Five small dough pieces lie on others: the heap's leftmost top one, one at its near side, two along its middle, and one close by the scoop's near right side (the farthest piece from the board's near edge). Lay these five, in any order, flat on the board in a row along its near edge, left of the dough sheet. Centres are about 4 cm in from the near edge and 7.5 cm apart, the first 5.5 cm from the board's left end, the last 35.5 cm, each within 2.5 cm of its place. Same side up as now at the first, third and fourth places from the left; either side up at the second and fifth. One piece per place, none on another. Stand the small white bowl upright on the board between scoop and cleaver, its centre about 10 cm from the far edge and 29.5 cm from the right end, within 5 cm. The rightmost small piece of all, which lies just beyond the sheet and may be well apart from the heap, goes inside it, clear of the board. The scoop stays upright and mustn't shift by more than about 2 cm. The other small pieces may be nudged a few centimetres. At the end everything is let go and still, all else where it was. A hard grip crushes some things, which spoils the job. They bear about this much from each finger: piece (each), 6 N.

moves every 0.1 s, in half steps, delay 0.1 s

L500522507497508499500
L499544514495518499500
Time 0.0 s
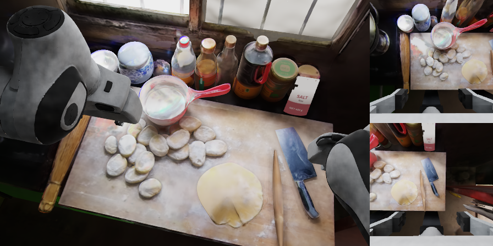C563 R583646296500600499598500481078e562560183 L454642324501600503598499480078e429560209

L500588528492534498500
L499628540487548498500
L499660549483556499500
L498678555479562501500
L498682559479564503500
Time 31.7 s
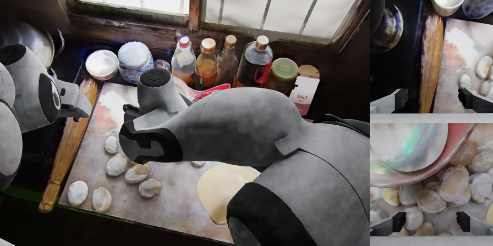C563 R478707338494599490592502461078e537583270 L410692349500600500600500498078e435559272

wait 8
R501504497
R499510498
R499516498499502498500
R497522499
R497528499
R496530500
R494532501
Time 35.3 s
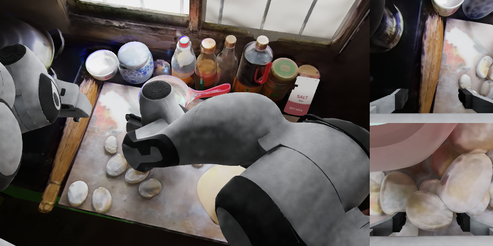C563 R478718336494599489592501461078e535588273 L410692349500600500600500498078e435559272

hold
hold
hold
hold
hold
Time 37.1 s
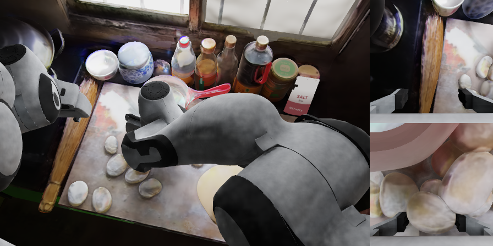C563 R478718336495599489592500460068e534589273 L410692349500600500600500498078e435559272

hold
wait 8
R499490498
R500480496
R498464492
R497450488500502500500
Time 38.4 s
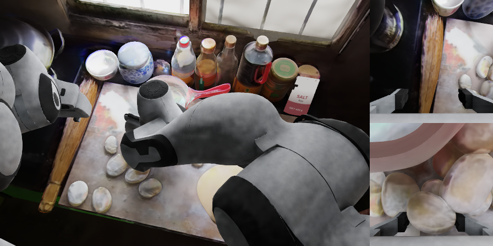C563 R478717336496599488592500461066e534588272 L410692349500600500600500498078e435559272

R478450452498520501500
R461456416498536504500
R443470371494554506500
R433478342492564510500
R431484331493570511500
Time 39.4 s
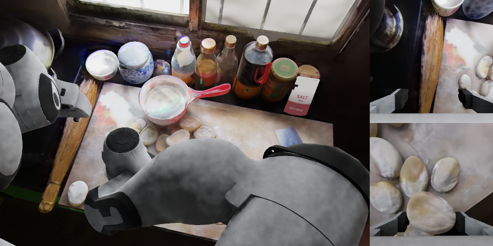C563 R455713298485598488557499418066e526579257 L410692349500600500600500498078e435559272

R496514454502512503500
R501514474503510505500
R505510490503508505500
R507508496501506506500
R508506498500506504500
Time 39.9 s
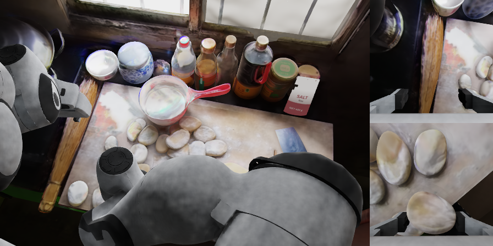C563 R453715292485598489555499416066e523579255 L410692349500600500600500498078e435559272

R508506498500506504500
R506506499500506504500
R506506499500506504500
R505504497
R505504497
R502500496
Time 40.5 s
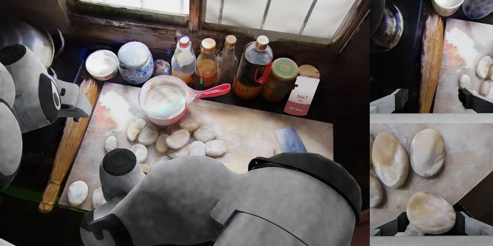C563 R454716292483598490552500414066e523579255 L410692349500600500600500498078e435559272

hold
hold
hold
hold
hold
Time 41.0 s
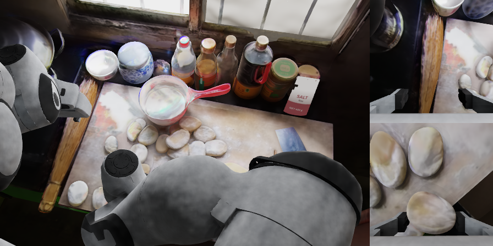C563 R454716291482598490552500415066e524580255 L410692349500600500600500498078e435559272

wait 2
R498504501
R497510502502500499500
R498516504
R498518504
R497522502
R495526503
R495526503
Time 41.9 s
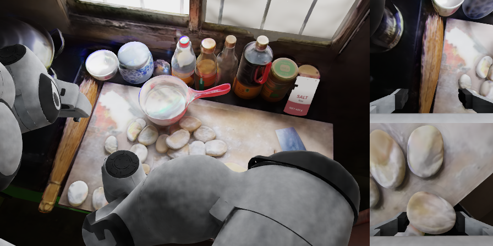C563 R455717291482598490552500415066e523580256 L410692349500600500600500498078e435559272

R495524503
R493520504
R491514505
R490510506
R490508506
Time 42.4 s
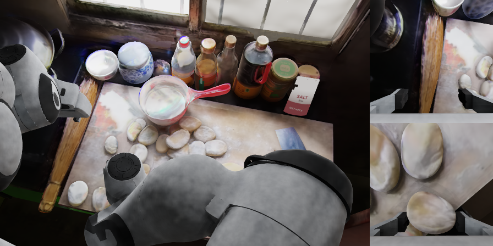C563 R455719291483598490552500415066e522582257 L410692349500600500600500498078e435559272

R490508506502500499512
R491508505502500499512
R495508503502500499509
R497506502
R501504502
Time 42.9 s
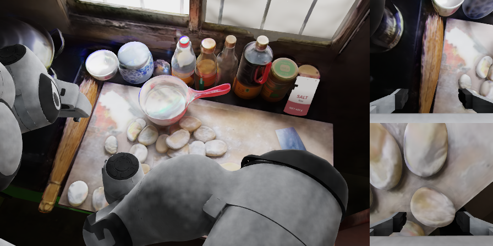C563 R454720291482598490552501415077e522582257 L410692349500600500600500498078e435559272

hold
hold
hold
hold
hold
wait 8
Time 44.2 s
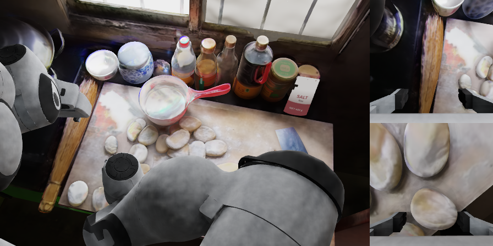C563 R454721292483598491552501415077e521583257 L410692349500600500600500498078e435559272

hold
hold
hold
hold
hold
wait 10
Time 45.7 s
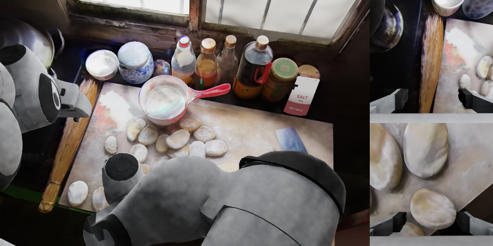C563 R454720292483598491552501415077e522582256 L410692349500600500600500498078e435559272

hold
R503486501
R508470502
R511452507
R515438514
R538436545502490492500
R561436575502480485500
R587448606507466477500
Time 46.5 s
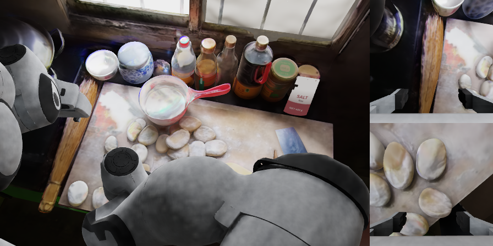C563 R457711296485599493555503416077e526577254 L410692349500600500600500498078e435559272

R600460624511456475500
R602468635512450474500
R598476637515446475500
R593478635515446475500
R588478631516446476500
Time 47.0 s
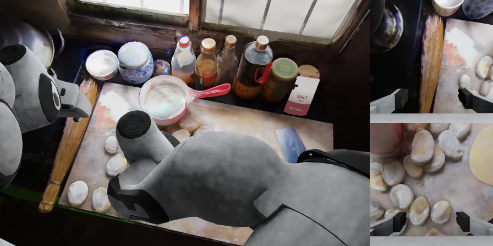C563 R477704320502600503575501434077e532573254 L410692349500600500600500498078e435559272

R578482619515452479500
R569486608515456482500
R547510579508468486500
R527534556504478491500
R507544535500486496500
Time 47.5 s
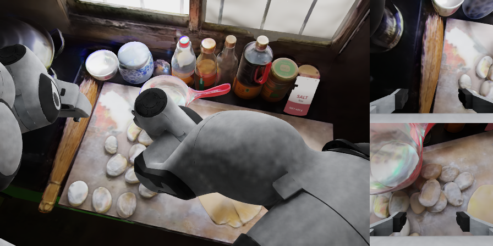C563 R491700336510598514588497452077e534574257 L410692349500600500600500498078e435559272

R496550528499488498500
R492540526499490498500
R494530525500492500500
R494520525500492500500
R496516524500494500500
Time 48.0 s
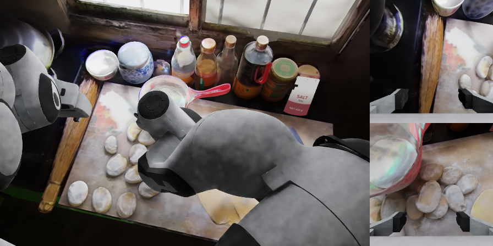C563 R491705337511598514589497454077e533576259 L410692349500600500600500498078e435559272

R496514524500494500500
R496514524500494500500
R496514521
R497514514
R497510507
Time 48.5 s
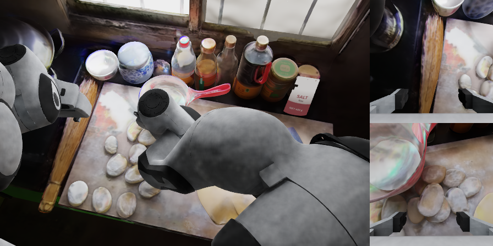C563 R491706340511598514590497456077e532577260 L410692349500600500600500498078e435559272

R496504500
R496498498
R498494497
R499494494
R499494494
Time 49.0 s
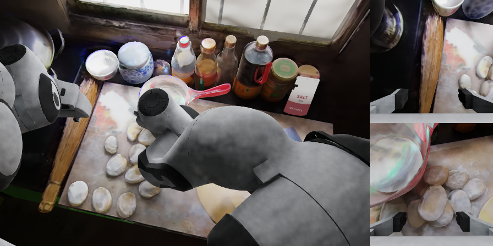C563 R490707340511598515590497456077e532579262 L410692349500600500600500498078e435559272

R499496494
R500496493
R501496495
R501496495
R502494496
R502496496
R502496496
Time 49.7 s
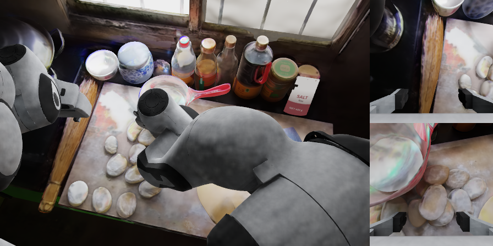C563 R490707340510598514590497456077e532579262 L410692349500600500600500498078e435559272

R504496495
R504498495
R504498495
R502500496
hold
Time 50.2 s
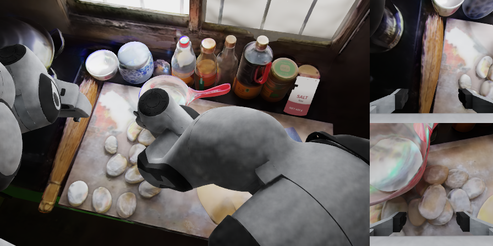C563 R490706340510598514590497456077e532578261 L410692349500600500600500498078e435559272

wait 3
R501506502
R501512502
R502518503
R503522505
R502526508
R502532511
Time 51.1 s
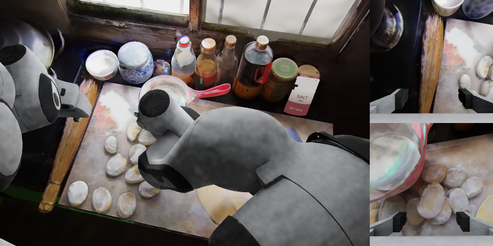C563 R491707339511599513590496456077e532578261 L410692349500600500600500498078e435559272

R501536513
R499534514
R500534516
R499534517
R500532519
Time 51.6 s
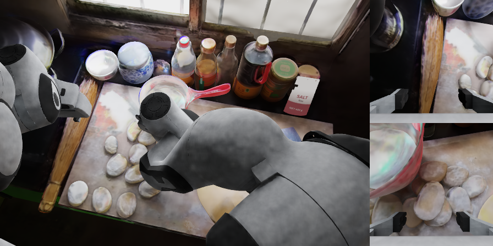C563 R492710338511599513590496456077e531579262 L410692349500600500600500498078e435559272

R498534520
R499534522
R497532523
R497534523
R497536523
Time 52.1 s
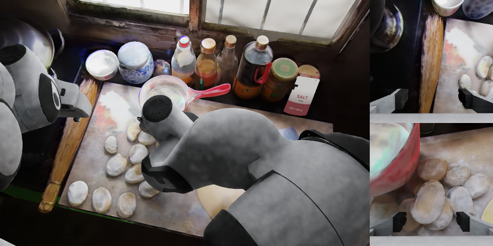C563 R492713338511599513590496456077e531581263 L410692349500600500600500498078e435559272

R496534524
R497534523
R498534520
R498530520
R496526521
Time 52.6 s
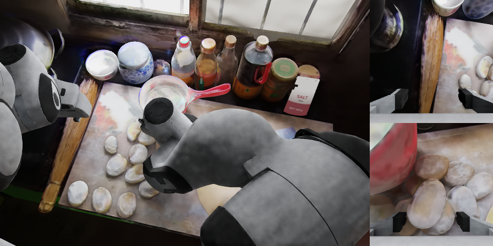C563 R493715338511599513590496456077e530582264 L410692349500600500600500498078e435559272

R496522521
R497520523
R497520523
R497520523
R498518520
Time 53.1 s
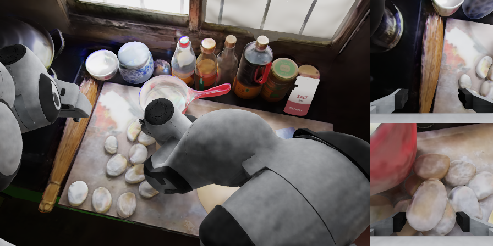C563 R493716339510599513590497456077e530583265 L410692349500600500600500498078e435559272

R497514514
R497508507
R497502502
hold
hold
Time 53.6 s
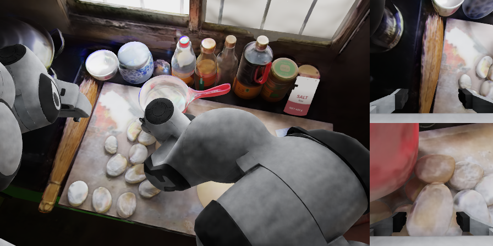C563 R492718341510598514590497456077e529585266 L410692349500600500600500498078e435559272

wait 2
R497500499
R494500501
R494500501500500500490
R494500501500500500490
R495500499
R498502497
R498500497
R498500497
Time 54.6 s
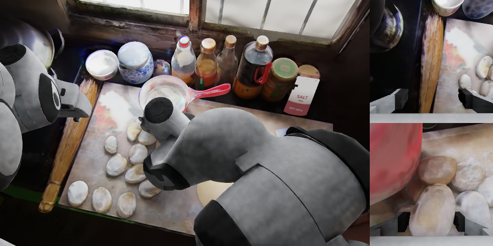C563 R491718341510598514590497456066e529585267 L410692349500600500600500498078e435559272

R498500497
R498500497
R498500497
R498500497
hold
hold
R501498497499500498496
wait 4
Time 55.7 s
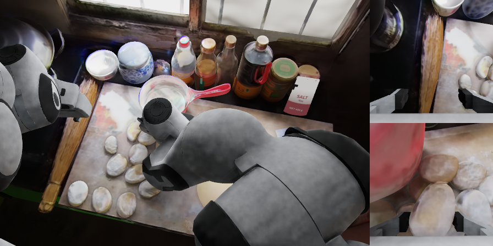C563 R491718341510598514590497457062e528585266 L410692349500600500600500498078e435559272

hold
hold
hold
hold
hold
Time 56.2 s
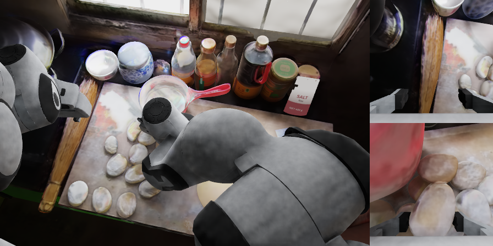C563 R491718341511598514590496456062e529585266 L410692349500600500600500498078e435559272

R503490498
R506480494
R505464492
R504448488
R496444463504482502500
R489446434507464503500
R484460403508444505500
R478470382509430507500
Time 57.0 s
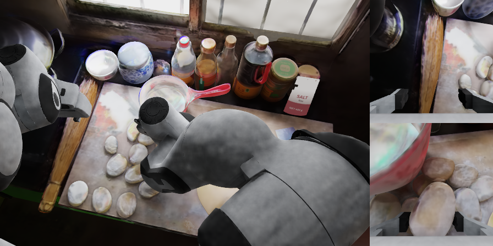C563 R489713336510598516594496467062e529581262 L410692349500600500600500498078e435559272

R477478372508422509500
R478480371508420509500
R478480373506420510500
R477478376507420512500
R476476379507420512500
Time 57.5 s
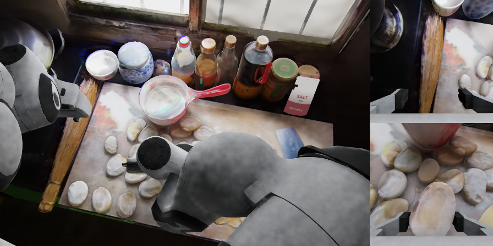C563 R483713314498598521599500513062e530575255 L410692349500600500600500498078e435559272

R477476381507420512500
R479482384506430510500
R480490389504442511500
R483498405503460510500
R486506418502476508500
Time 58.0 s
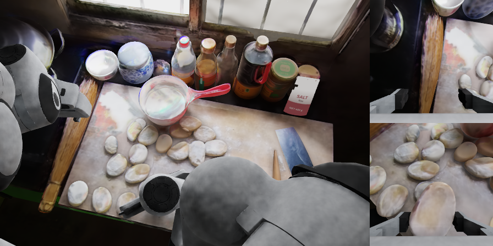C563 R478714294485597519587504550062e527573249 L410692349500600500600500498078e435559272

R491508447503486505500
R495512468503492505500
R497510488501498506500
R498506497500500507500
R500502500500500507500
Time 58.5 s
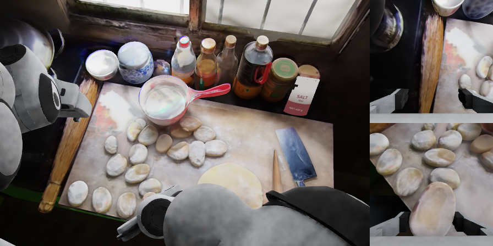C563 R477716286484597519583502556062e522574244 L410692349500600500600500498078e435559272

R498500501500500507500
R497498502500500507500
R497498502500500507500
hold
hold
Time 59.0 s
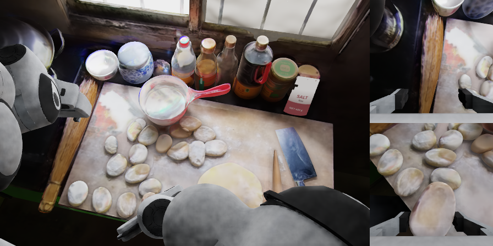C563 R476715287483597519583504556062e522574244 L410692349500600500600500498078e435559272

R504500500
R504500500
hold
hold
hold
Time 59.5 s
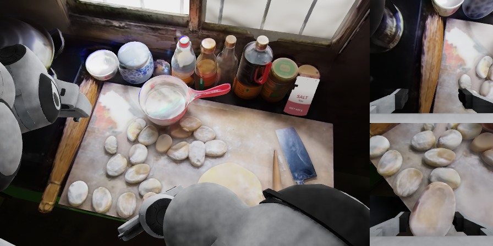C563 R477716287481596519583505555062e522574245 L410692349500600500600500498078e435559272

hold
R497504499
R495508499502502499500
R492514498
R491516496
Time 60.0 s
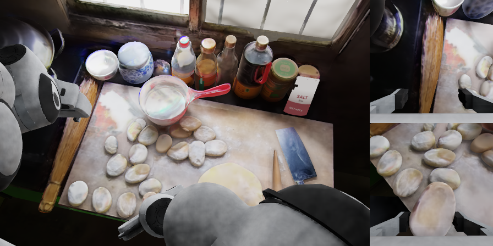C563 R477716287482596519584505555062e521575244 L410692349500600500600500498078e435559272

R490520495
R489522497
R490520499
R489518502
R489518504
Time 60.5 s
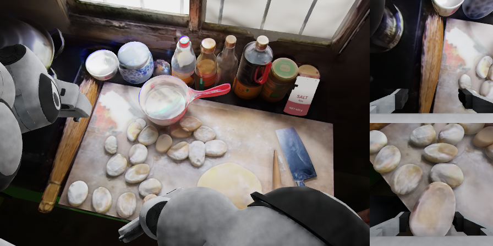C563 R477719286482596519584505554062e519576244 L410692349500600500600500498078e435559272

R489514504
R487510505
R487508505
R487506505
R487504505504500500515
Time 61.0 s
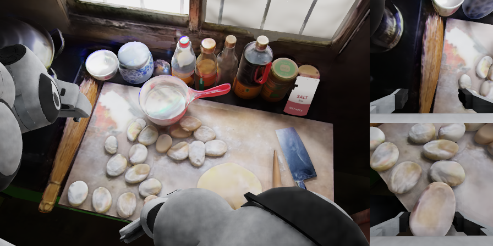C563 R477720286482596519584505554062e517578244 L410692349500600500600500498078e435559272

R487504505504500500515
R488504503503498501510
R491506501
R496506500
hold
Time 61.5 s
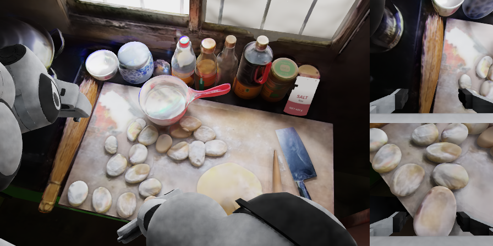C563 R475720286481596521583504556078e516578243 L410692349500600500600500498078e435559272

hold
hold
R503496501
R502496499
hold
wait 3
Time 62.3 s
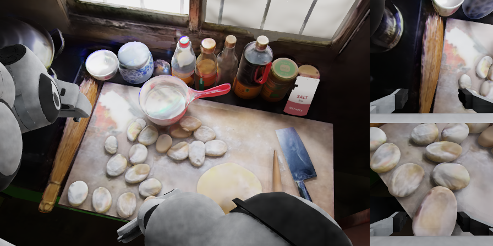C563 R475721286481596521583504555078e515579243 L410692349500600500600500498078e435559272

hold
hold
hold
R501498497
R501498497
R501498497
R501498497
R501498497
R501496497
R501496497
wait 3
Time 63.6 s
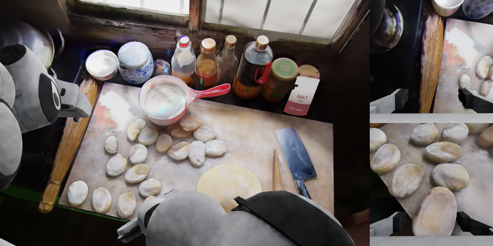C563 R475720286481596520583505555078e516579243 L410692349500600500600500498078e435559272

hold
hold
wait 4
R505486497
R509470492
R515448498
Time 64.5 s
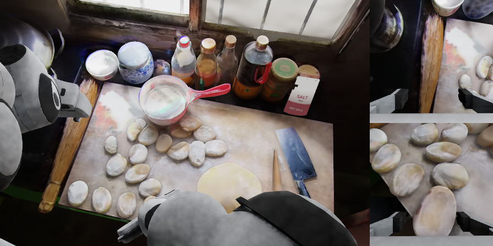C563 R476719286481596520583505555078e518577244 L410692349500600500600500498078e435559272

R520428507
R548432529496502493500 L526504493504496502500
R557444536495500491500 L526504493504496502500
R574458549491500489500 L551506488508492502500
R574468549491496489500 L544504488508494502500
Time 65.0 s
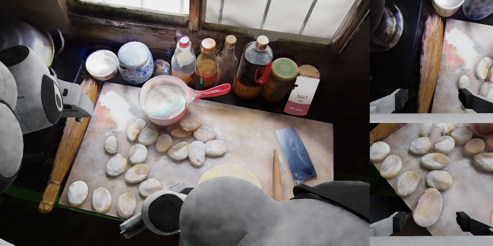C563 R482709290483597518585505553078e532569246 L412693349500600501600500500078e436559271

R584478555488496488500 L582508477515486505500
R574484546488494488500 L566506477512488504500
R593482558485496486500 L600510468518482503500
R570488539488496488500 L575506474513488502500
R592484548486494488500 L602510467519482505500
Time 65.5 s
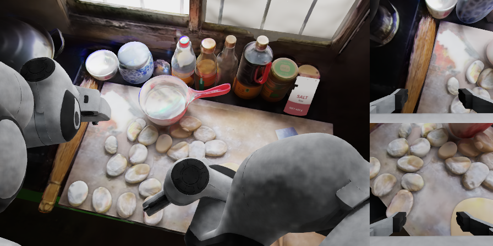C563 R498705301491599511584502554078e550565252 L426695346496599509599503510078e438558269

R611480557483490487500 L626512462523476507500
R638478562482484485500 L653516455528468509500
R657474567486480488500 L678520447531462509500
R663476561488472491500 L700524445533458513500e637516479
R662480552490468495500 L716528445538452517500e677526464
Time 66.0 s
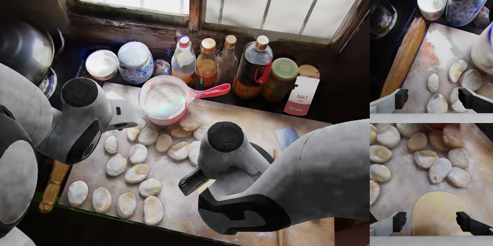C563 R525701313499600503579499561078e563562251 L445696340490598518597505524078e444558267

R659484540492462498500 L731534462543446525500e712542452
R659486535496458500500 L742538480548442534500e737558440
R660488530497454502500 L744538514552436544500e755580435
R661488527498454504500 L745534551556434550500e762604436
R656488527498456504500 L737534584556434555500e760630447
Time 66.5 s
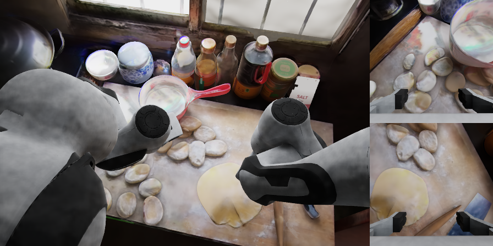C563 R558698321501600501561499579078e573561248 L478700334473593525584510554078e464563262

R653488529498458504500 L716540604551442553500
R629488532497462502500 L665546608540450548500
R608490533498468504500 L622548614529454541500
R573494528498474504500 L569552599520466530500
R548500525497480507500 L532556581511476519500
